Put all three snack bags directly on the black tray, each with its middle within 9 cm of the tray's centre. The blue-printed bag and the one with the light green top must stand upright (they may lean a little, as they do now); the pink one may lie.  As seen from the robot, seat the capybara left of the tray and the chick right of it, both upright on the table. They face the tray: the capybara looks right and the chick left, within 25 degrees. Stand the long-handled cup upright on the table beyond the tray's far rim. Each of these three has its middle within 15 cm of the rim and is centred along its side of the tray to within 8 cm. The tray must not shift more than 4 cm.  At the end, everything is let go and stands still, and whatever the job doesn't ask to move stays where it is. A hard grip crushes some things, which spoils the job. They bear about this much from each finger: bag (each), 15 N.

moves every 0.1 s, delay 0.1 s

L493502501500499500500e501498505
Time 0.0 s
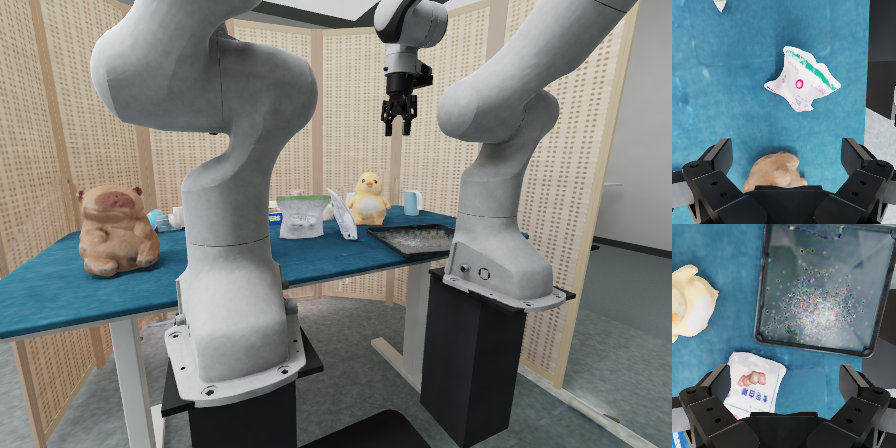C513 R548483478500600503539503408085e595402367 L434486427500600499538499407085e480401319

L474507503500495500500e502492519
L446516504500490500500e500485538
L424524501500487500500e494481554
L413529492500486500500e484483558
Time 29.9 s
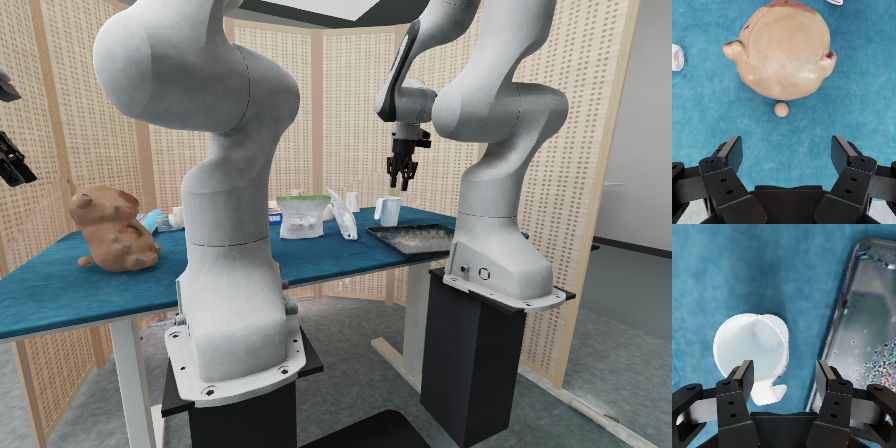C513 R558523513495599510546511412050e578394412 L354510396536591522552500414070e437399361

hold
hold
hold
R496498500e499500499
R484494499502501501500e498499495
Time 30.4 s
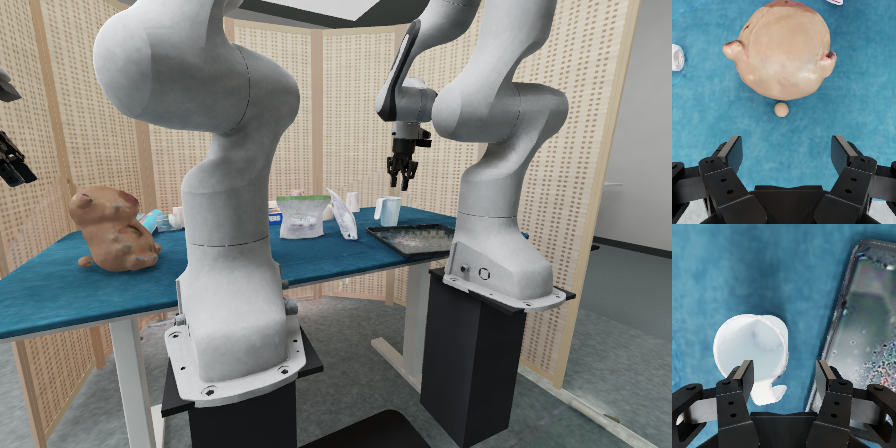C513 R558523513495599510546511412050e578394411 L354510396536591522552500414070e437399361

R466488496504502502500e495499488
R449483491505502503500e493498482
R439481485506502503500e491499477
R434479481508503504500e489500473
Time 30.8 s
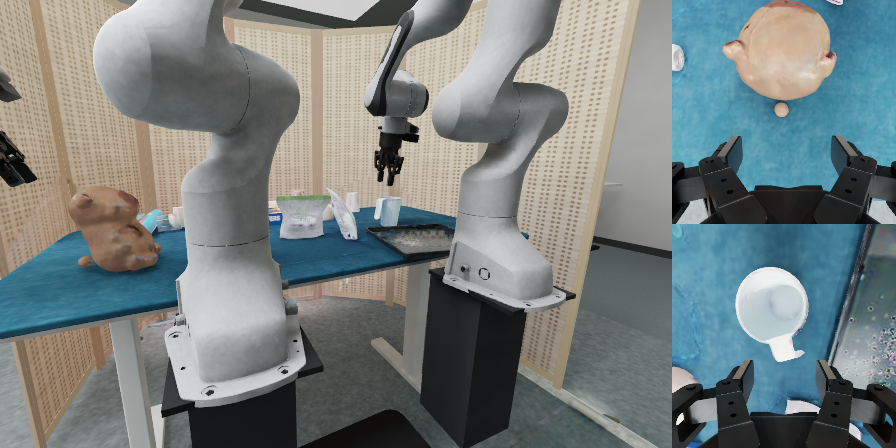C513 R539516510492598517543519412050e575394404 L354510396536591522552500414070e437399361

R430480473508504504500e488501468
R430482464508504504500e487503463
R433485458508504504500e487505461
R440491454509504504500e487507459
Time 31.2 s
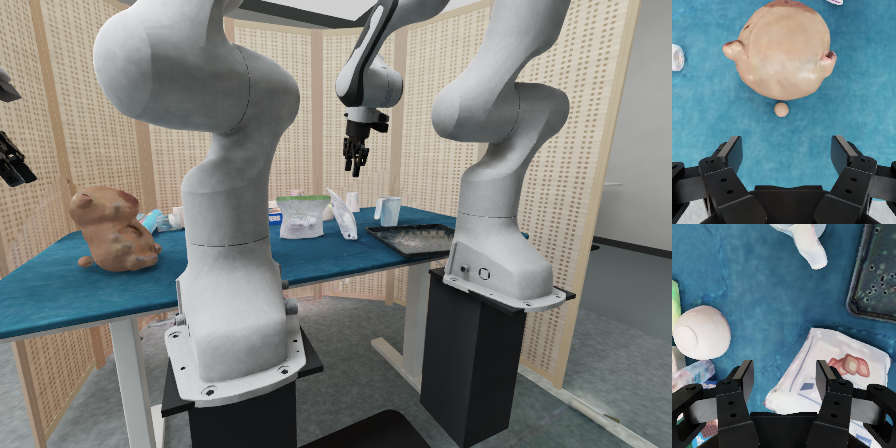C513 R509508496487595529537532413050e571395391 L354510396536591522552500414070e437399361

R448498451508504503500e488510459
R456503452508504503500e488512461
R464507454507504503500e490513463
R473511458507504503500e491514466
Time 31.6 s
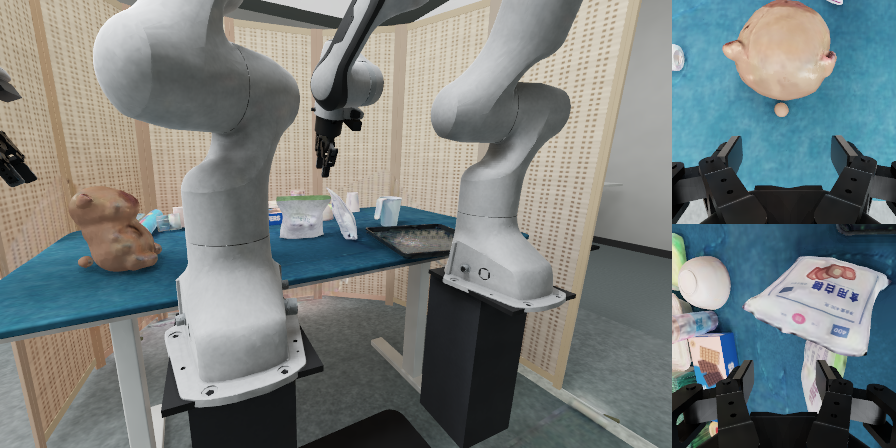C513 R490508475485590540531543415050e567399375 L354510396536591522552500414070e437399361

R480513464506503502500e492514471
R486512472505503501500e494512476
R491510481503502501500e495509484
R495506490e497505491
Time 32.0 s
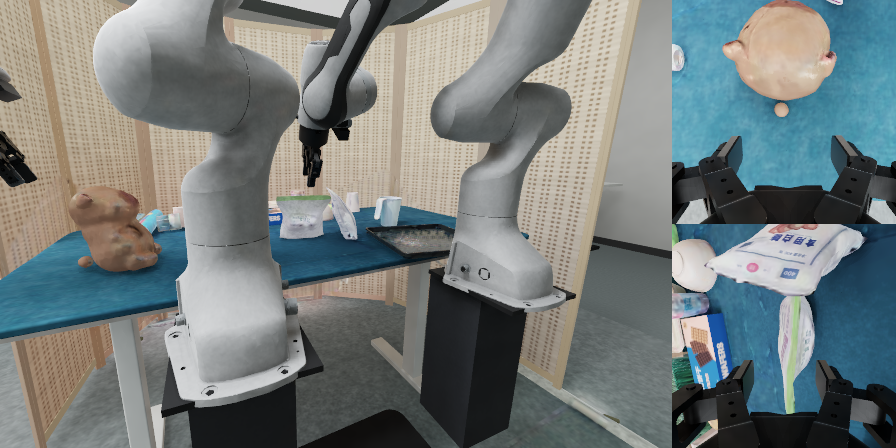C513 R483513461486587547527549417050e564403365 L354510396536591522552500414070e437399361

R498502497e498502497
hold
R498499500
hold
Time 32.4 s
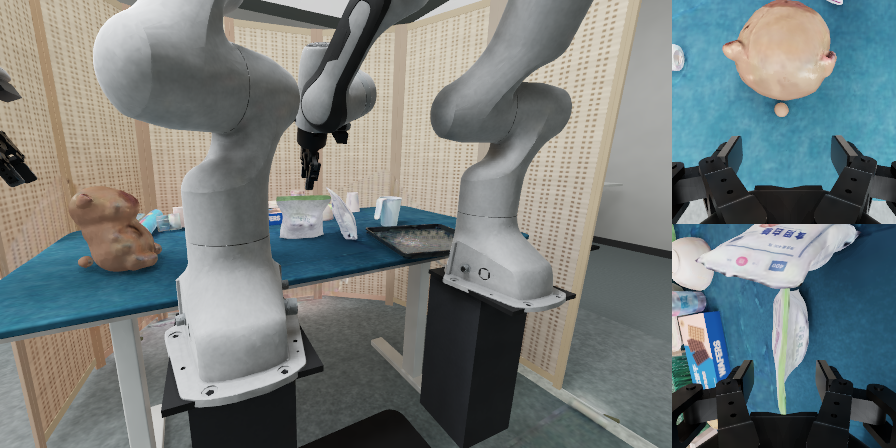C513 R483514461485587547527550417050e564404363 L354510396536591522552500414070e437399361

hold
hold
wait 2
R497513508500500500495
R495525516500500500495
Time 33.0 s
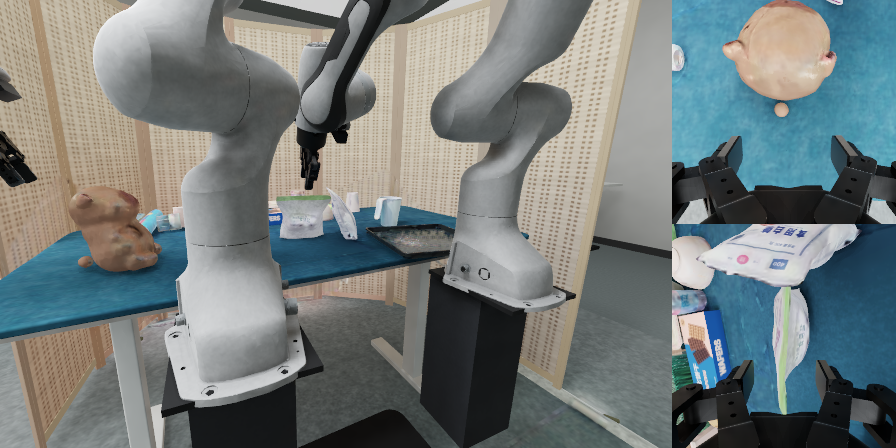C513 R483515461485587548527550418048e561404365 L354510396536591522552500414070e437399361

R494527517
R493525516
R492526512
R494526512
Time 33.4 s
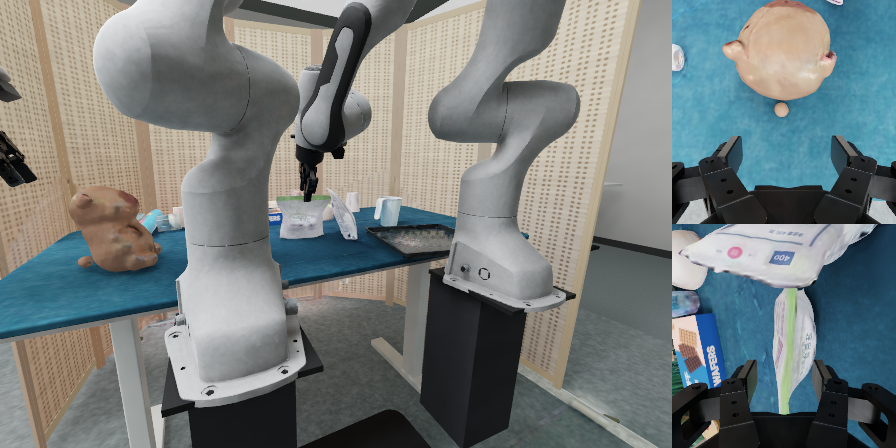C513 R481526468486587548527550418045e550404374 L354510396536591522552500414070e437399361

R496513508500500501485
R497503501500500501485
R498500496500500500470
R500500498500501500480
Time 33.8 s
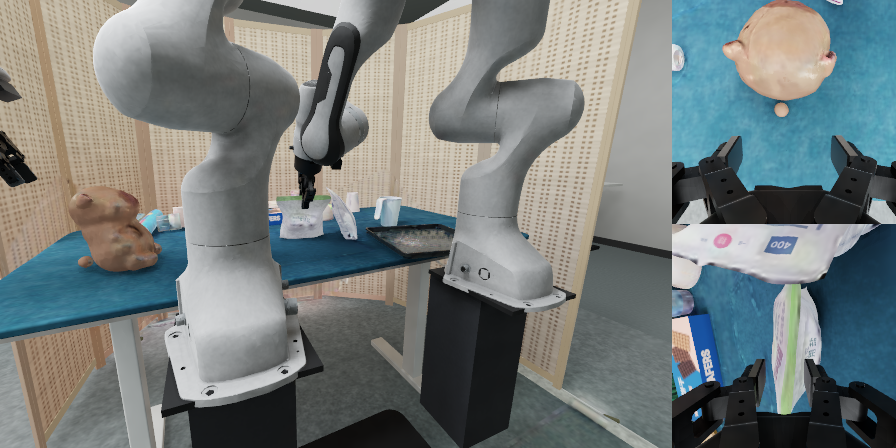C513 R480530470485587548527550418029e545405379 L354510396536591522552500414070e437399361

R501500500500501500482
R500499500500500500490
R493491496
R486483493
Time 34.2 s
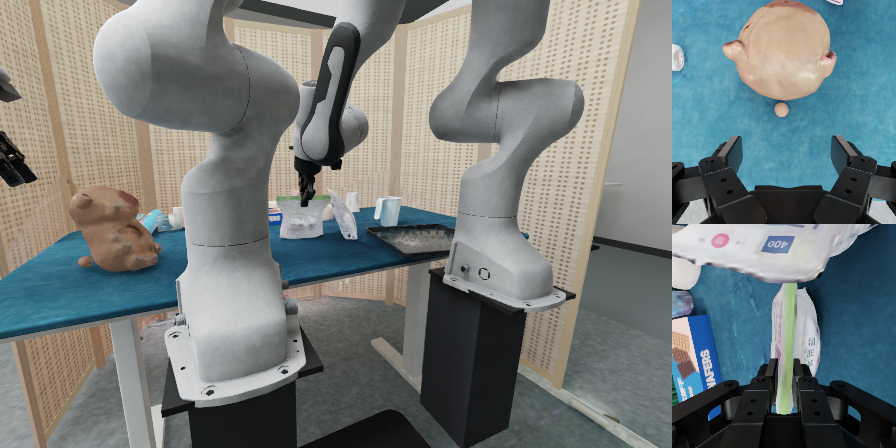C513 R479529470485587548526550418012e546405377 L354510396536591522552500414070e437399361

R481478490
R483479492
R492488496
R498496500
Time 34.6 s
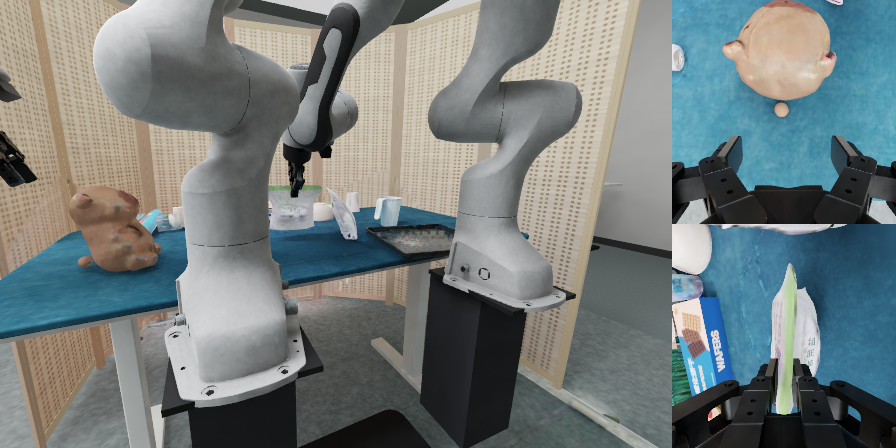C513 R472521466485587548527550418012e549405373 L354510396536591522552500414070e437399361

R502501502
hold
hold
hold
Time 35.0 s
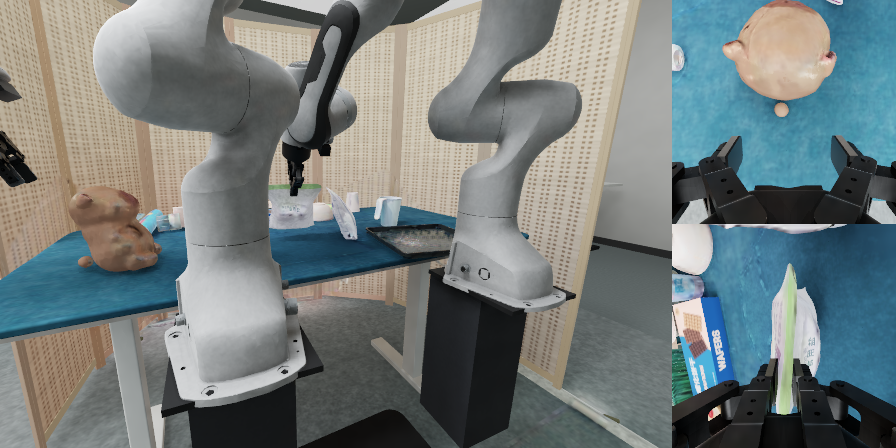C513 R473521467485587548526550418012e552404373 L354510396536591522552500414070e437399361

R500480504500494500500
R500459507500488500500
R504448508498486501500
R508453507498486500500
R515456509499486500500
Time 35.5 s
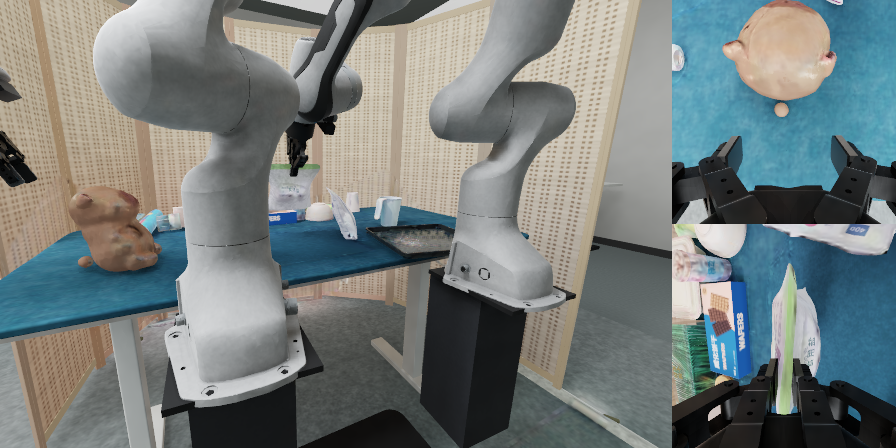C513 R473503471476586544541551424012e563400374 L354510396536591522552500414070e437399361

R520458509499487500500
R530464511499487500500
R535470512499486500500
R537482511499488500500
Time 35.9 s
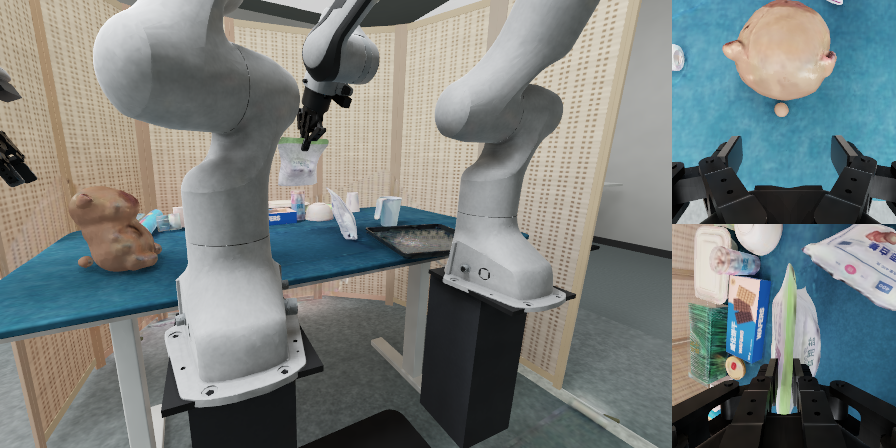C513 R484487476468586539556550434012e578398373 L354510396536591522552500414070e437399361

R534488509499490500500
R528492506499491500500
R529493506499491500500
R532495507499490500500
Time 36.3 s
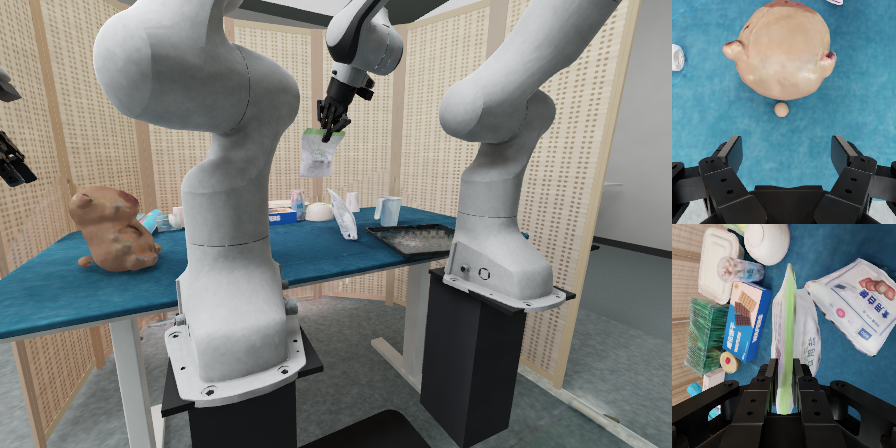C513 R497482481463587534565550442012e589399371 L354510396536591522552500414070e437399361

R531498506499491500500
R531499505499491501500
R532500505500490501500
R531501504500490501500
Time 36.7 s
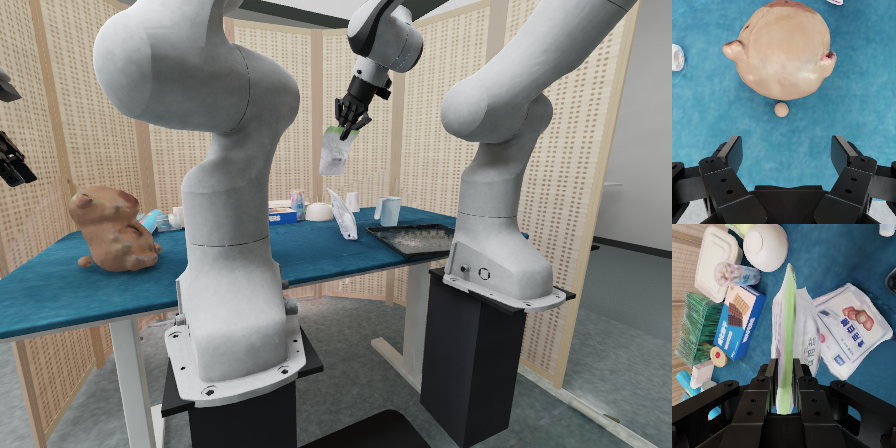C513 R511482484459587529572550452012e596401370 L354510396536591522552500414070e437399361

R531503503499490501500
R531504502499490500500
R532505502499491500500
R532506501500491500500
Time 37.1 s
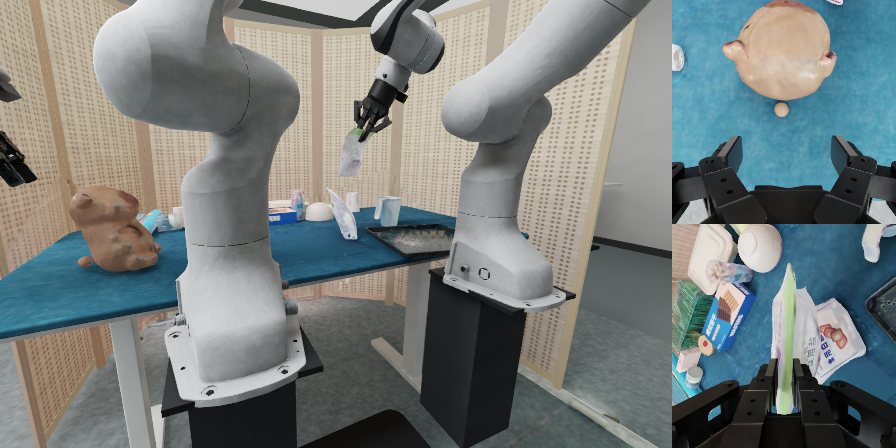C513 R524483486455587523578550462012e602403369 L354510396536591522552500414070e437399361

R533508500500490500500
R532509500499491500500
R531510498499491500500
R531511497500490500500
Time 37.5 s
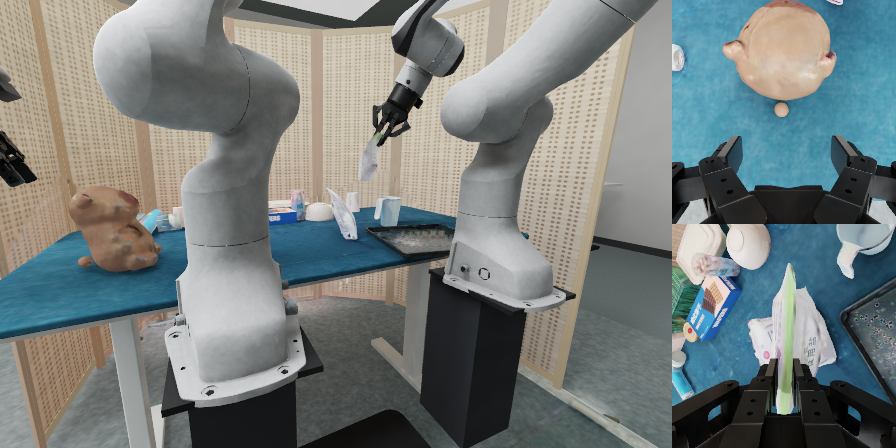C513 R537487486453587516582550473012e606405367 L354510396536591522552500414070e437399361

R531511497499491501500
R530513495499491500500e500501498
R529514494500490500500e498500499
R529515494500491500500
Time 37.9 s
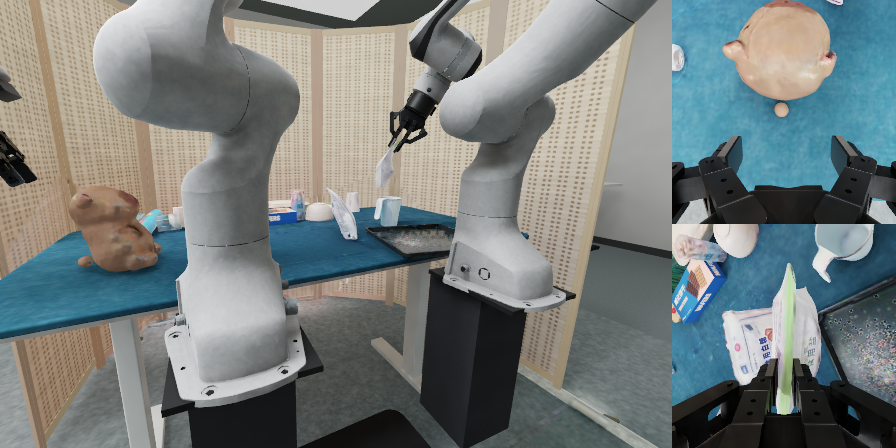C513 R550492485451587510585550484012e607406367 L354510396536591522552500414070e437399361

R529516494499490500500
R528517493499489500500
R527517493499490500500
R528517492499491500500
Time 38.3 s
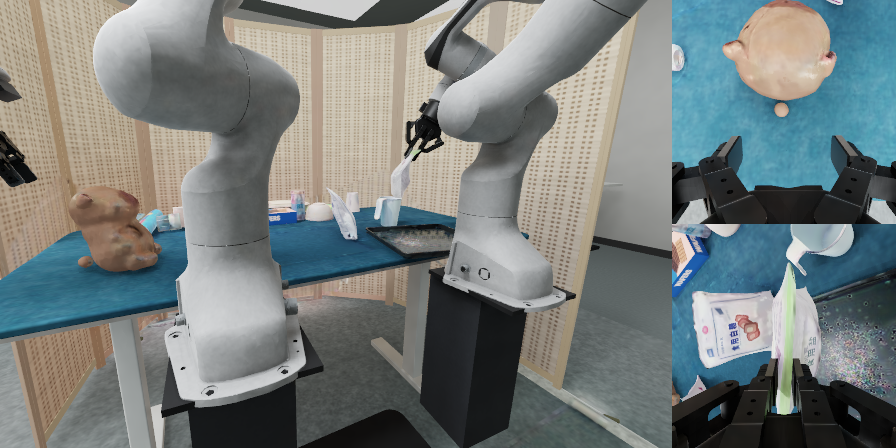C513 R562499482450587503587550497012e607405368 L354510396536591522552500414070e437399361

R527518490499490500500
R526518491499491501500
R526519491500491501500
R526520490500489500500
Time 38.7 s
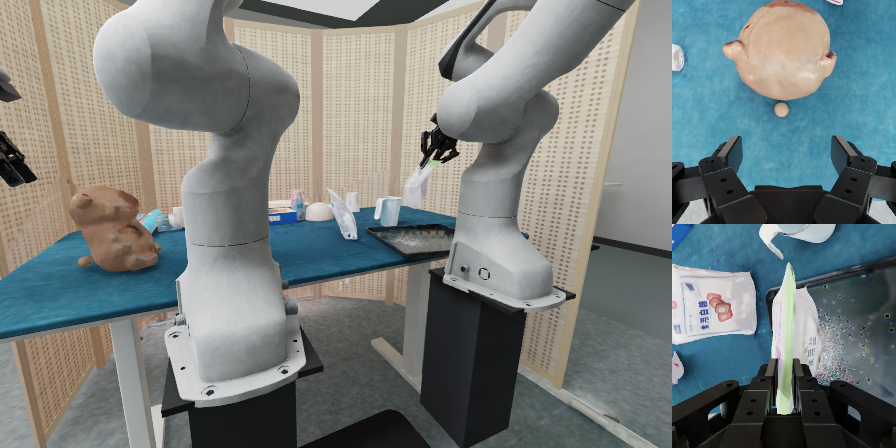C513 R573506478450587496586550509012e607404371 L354510396536591522552500414070e437399361

R525520490499490500500
R524520490499491500500
R523521489499490500500
R522522489499490500500
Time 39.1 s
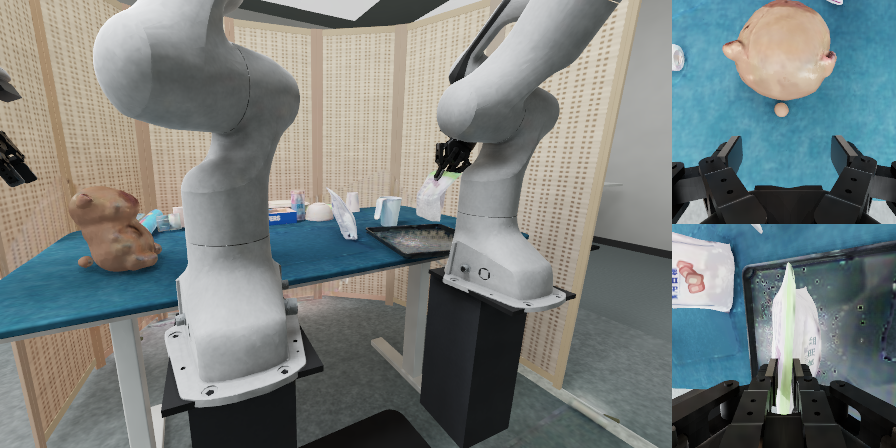C513 R583515474452587489584550521012e607402376 L354510396536591522552500414070e437399361

R517520492499493500500
R512517495500495500500
R509515495500496500500
R507513495500497500500
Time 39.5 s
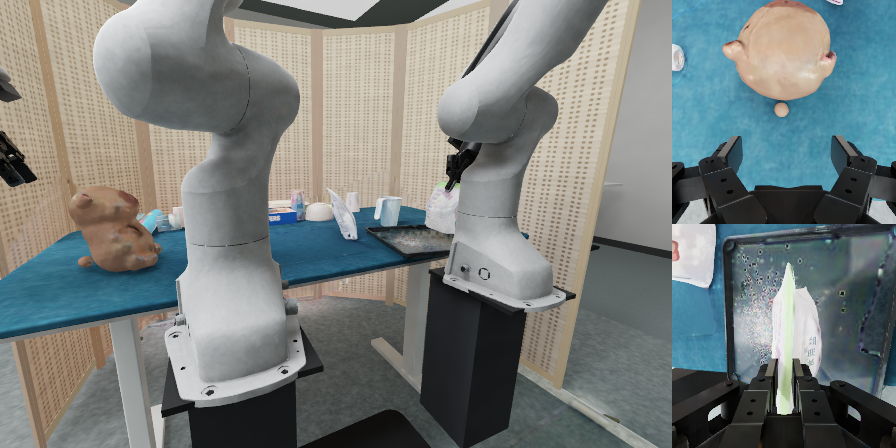C513 R589522471453587485582549528012e607400382 L354510396536591522552500414070e437399361

R503507498
R500506499
R499507499
R499510499
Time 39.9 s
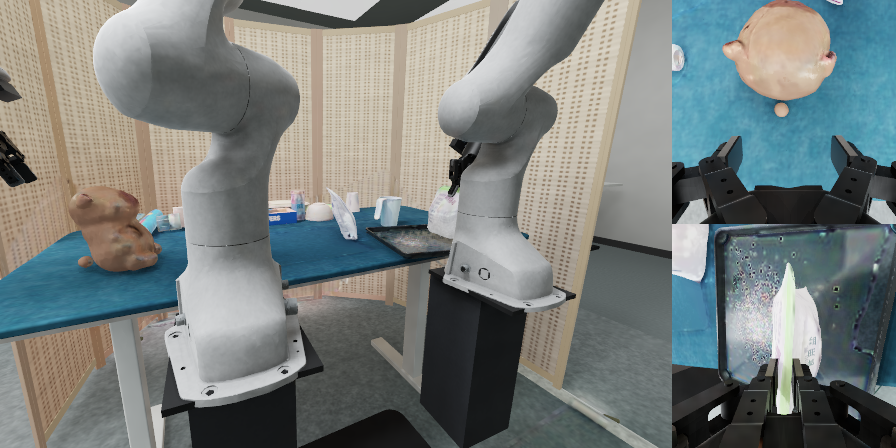C513 R590525470453587484582549529012e607399385 L354510396536591522552500414070e437399361

R499509500e496496514
R499508500
R499508500
R499506500
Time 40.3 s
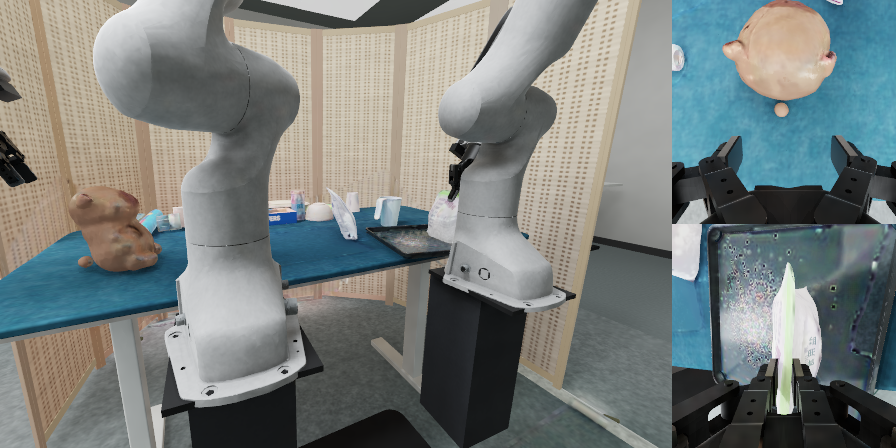C513 R590528471454587484582549529012e606398388 L354510396536591522552500414070e437399361

R498503500
hold
hold
hold
R499500499499500501533
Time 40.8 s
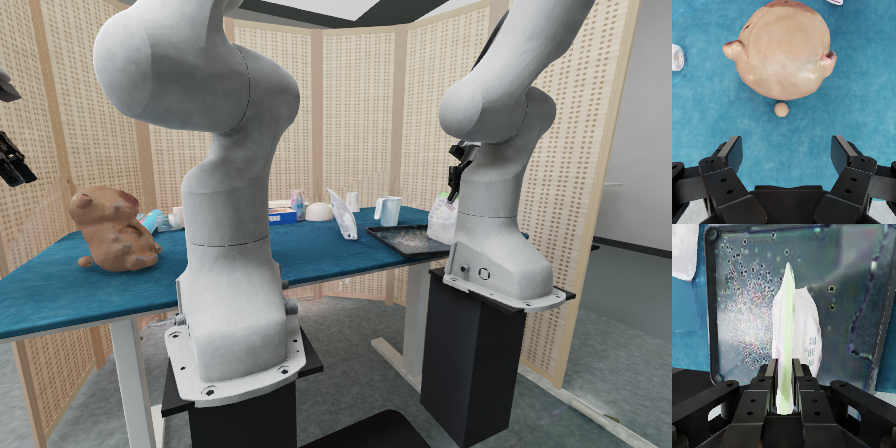C513 R590529471454587484582549529012e605398389 L354510396536591522552500414070e437399361

R500500499499500501533
R501499500500500500530
R502497501500500500521
R511480503500500500512
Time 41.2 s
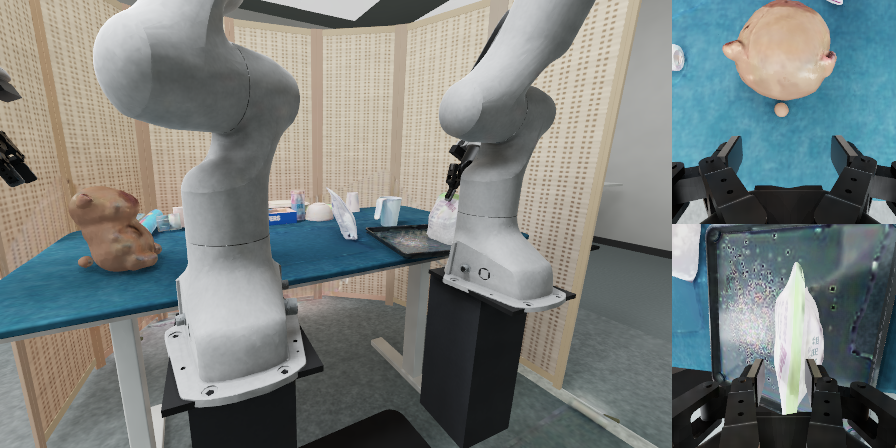C513 R590528471453587484582550529042e606398388 L354510396536591522552500414070e437399361

R520463506
R522450505
R516452502
R506454500
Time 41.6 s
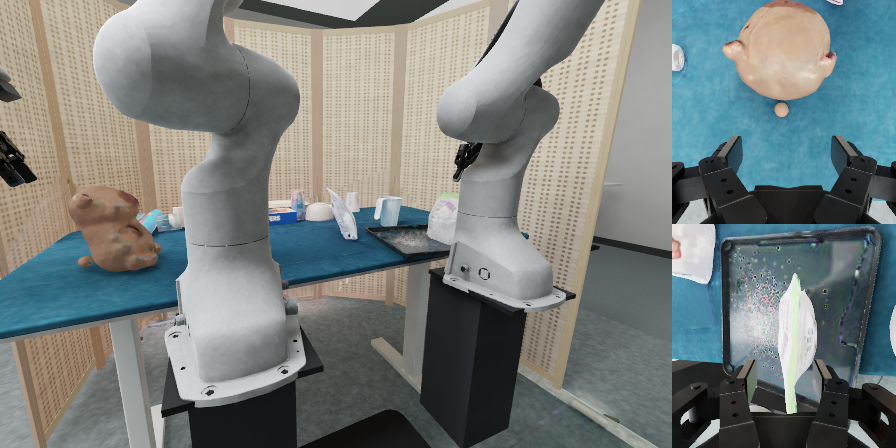C513 R598511473452587484581550529045e607401379 L354510396536591522552500414070e437399361

R502452500
R501450498499500500540
R501451497499500499540
R501472498499500499537
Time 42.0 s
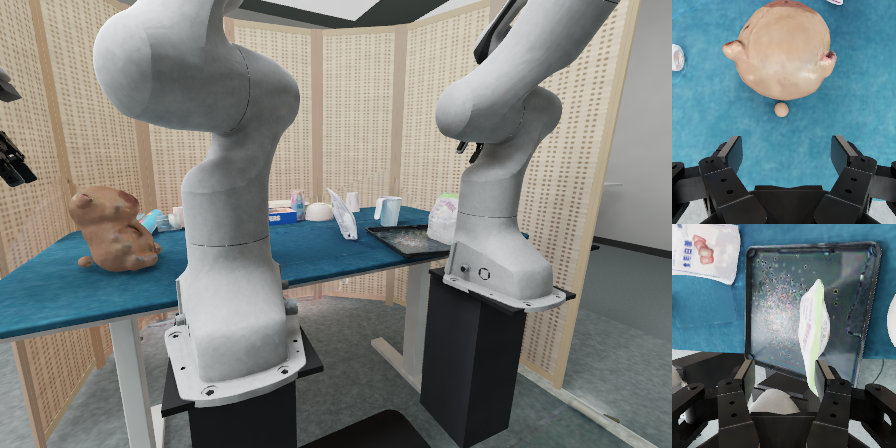C513 R599491474453587484582550529057e607403371 L354510396536591522552500414070e437399361

R499492498499500500528
R500506498499500500518
R500503500500500500509
hold
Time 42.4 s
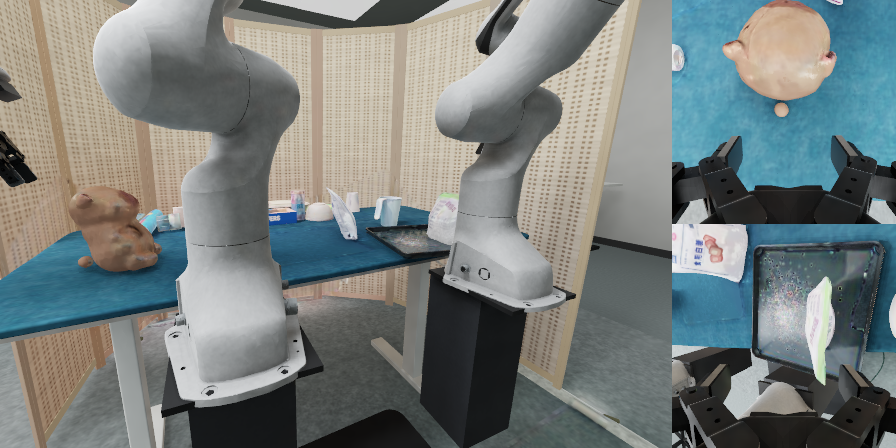C513 R598489474453587483582550529085e606404370 L354510396536591522552500414070e437399361

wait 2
R485502500500502500500
R471504500500503500500
R463506500501503499500
R466506501501504500500
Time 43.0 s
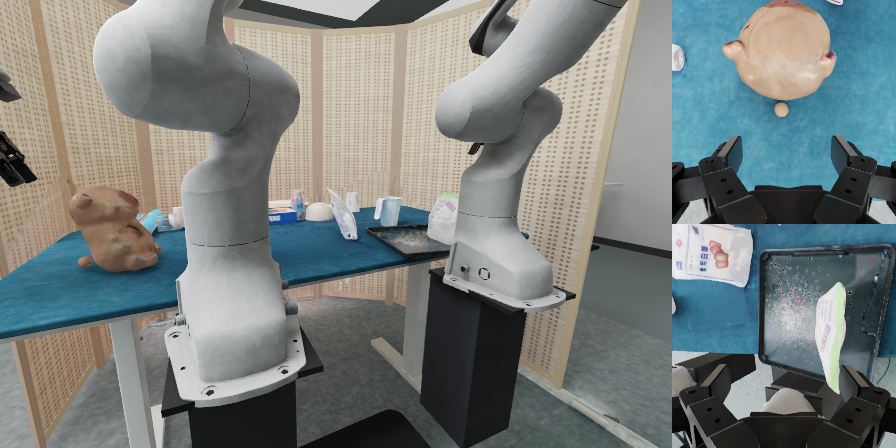C513 R589490473453587484583550527085e606405368 L354510396536591522552500414070e437399361

R466505501500504500500
R466505501500504500500
R465506501500504500500
R465505500501504500500
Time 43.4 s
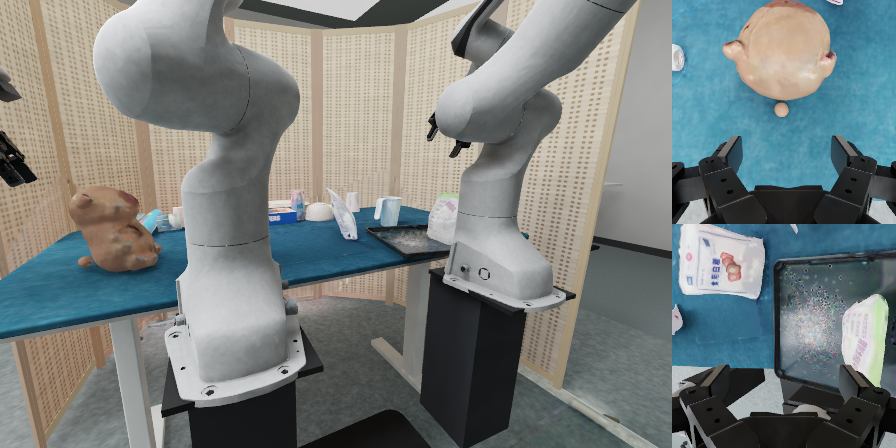C513 R575492474452587487584550522085e606405366 L354510396536591522552500414070e437399361

R466505500501503500500
R465505500501503500500
R465506500500504500500
R466506499500504500500
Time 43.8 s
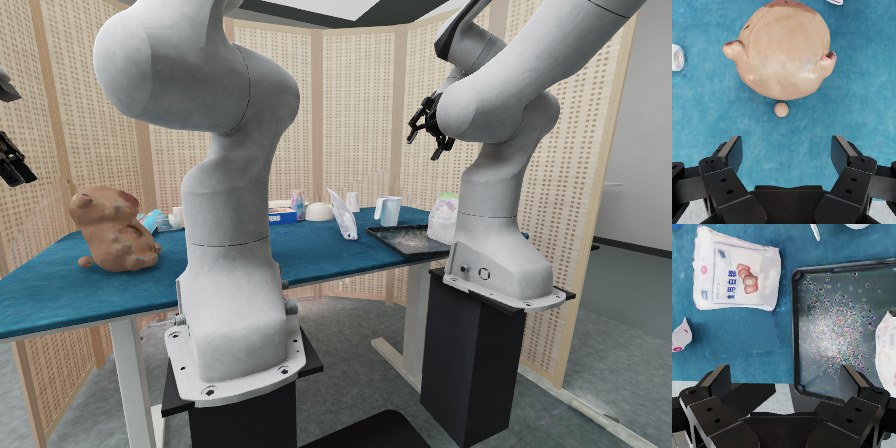C513 R561495474451587490585550518085e607406366 L354510396536591522552500414070e437399361

R466506499500503500500
R466506499500504500500
R466506499500504500500
R465507499501503500500
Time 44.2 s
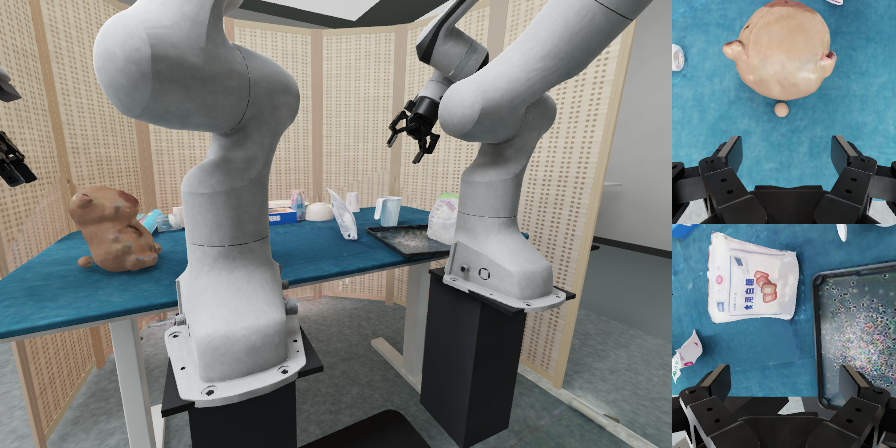C513 R546497473451587492586550514085e607405368 L354510396536591522552500414070e437399361

R465507498500503500500
R466507497500504499500
R466507496500504499500e493494510
R466507495501504500500
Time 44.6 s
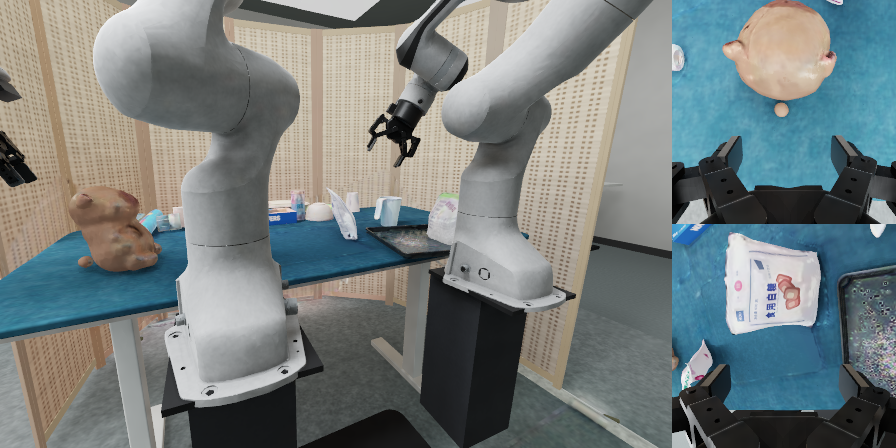C513 R532499471451587494587549509085e607403372 L354510396536591522552500414070e437399361

R467508494500503500500
R467508493500503500500
R467507491500504500500
R468507490501504500500
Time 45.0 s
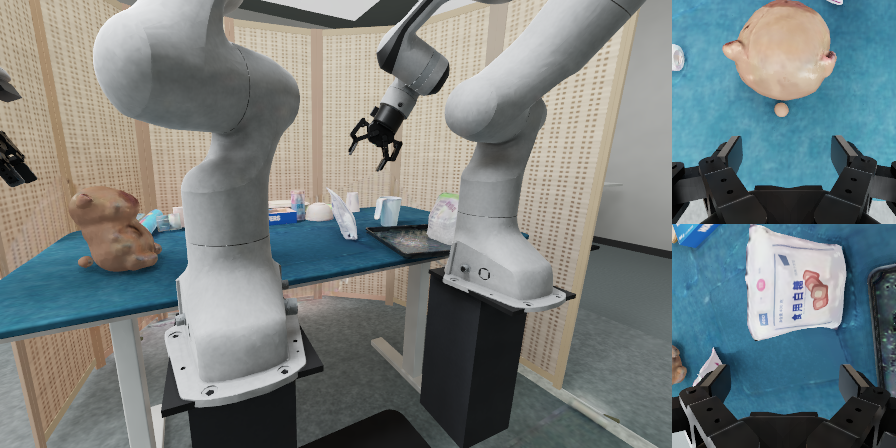C513 R519502468451587496587549505085e604400377 L354510396536591522552500414070e437399361

R469508487501503500500
R469509487500504500500
R469509486500504500500
R470508485500503500500
